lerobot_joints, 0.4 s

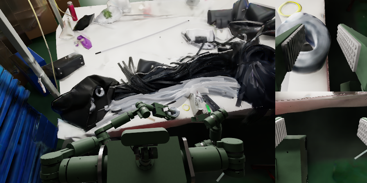R joints 123 -86 74 133 16 -146 -150, 318 -435 138, 29 1 -96, -2 -100 -2, 85. L joints -122 -125 149 -51 -33 49 28, 399 -274 88, 3 -77 -64, -100 -4 0, 43. Camera -124 30 1277, 54 -3 -84, -7 -100 -1
{"right_j1.pos": 123.3, "right_j2.pos": -85.8, "right_j3.pos": 73.6, "right_j4.pos": 133.0, "right_j5.pos": 16.3, "right_j6.pos": -146.2, "right_j7.pos": -150.2, "right_grip.pos": 100, "left_j1.pos": -121.5, "left_j2.pos": -125.0, "left_j3.pos": 149.4, "left_j4.pos": -51.4, "left_j5.pos": -33.4, "left_j6.pos": 49.3, "left_j7.pos": 28.4, "left_grip.pos": 51}

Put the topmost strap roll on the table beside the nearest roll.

{"right_j1.pos": 123.3, "right_j2.pos": -85.8, "right_j3.pos": 73.6, "right_j4.pos": 133.0, "right_j5.pos": 16.3, "right_j6.pos": -146.2, "right_j7.pos": -150.2, "right_grip.pos": 100, "left_j1.pos": -121.8, "left_j2.pos": -123.5, "left_j3.pos": 149.8, "left_j4.pos": -56.5, "left_j5.pos": -32.8, "left_j6.pos": 52.6, "left_j7.pos": 25.8, "left_grip.pos": 53}
